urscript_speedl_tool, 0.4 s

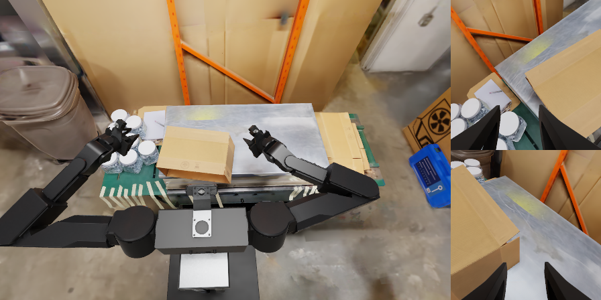R 110 857 583, -54 45 71, 70 -23 68, 35. L -346 790 550, 41 46 78, 80 24 -56, 36. Camera 1254, 1 86 52, 100 -2 0

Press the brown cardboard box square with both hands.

speedl(in_tool([-0.074, -0.021, 0.035, 0.33, -0.02, -0.07]), a=5) # right
rq_move(206) # right
speedl(in_tool([-0.063, 0.002, 0.069, -0.33, -0.03, 0.06]), a=5) # left
rq_move(205) # left
